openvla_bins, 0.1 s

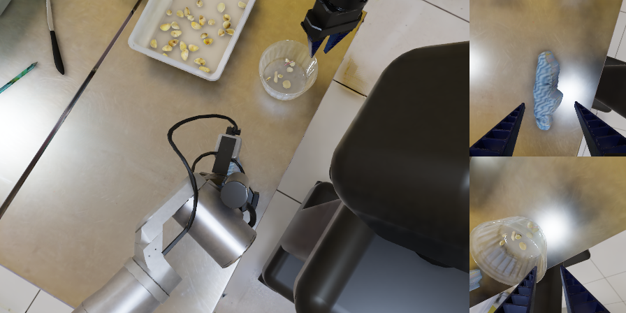R 187 -235 822, -14 35 93, 91 -32 26, 35. L -19 61 769, 8 -12 99, 97 22 -5, 72. Camera 850, 0 -19 -98

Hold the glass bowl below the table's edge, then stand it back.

128 126 124 128 128 128 89 127 126 126 129 127 128 179
